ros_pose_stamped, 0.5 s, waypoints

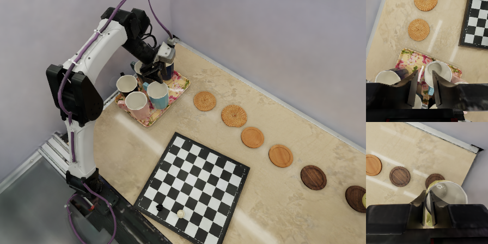R 549 -426 146, 62 26 -74, 40 -92 1, 10. L 456 349 163, 27 -65 -71, -93 -36 -3, 34. Camera 142 -1 762, 32 27 -91, 62 -78 -1
right_pose: {position: {x: 0.5491, y: -0.4259, z: 0.1461}, orientation: {x: -0.914, y: -0.189, z: -0.352, w: 0.070}}
right_gripper: {position: 0.0097}
left_pose: {position: {x: 0.4560, y: 0.3495, z: 0.1627}, orientation: {x: 0.760, y: -0.528, z: 0.319, w: 0.205}}
left_gripper: {position: 0.0344}

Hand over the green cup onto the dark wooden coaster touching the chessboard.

right_pose: {position: {x: 0.5578, y: -0.4207, z: 0.1399}, orientation: {x: -0.903, y: -0.200, z: -0.369, w: 0.087}}
right_gripper: {position: 0.0000}
left_pose: {position: {x: 0.4560, y: 0.3492, z: 0.1628}, orientation: {x: 0.760, y: -0.527, z: 0.320, w: 0.205}}
left_gripper: {position: 0.0350}
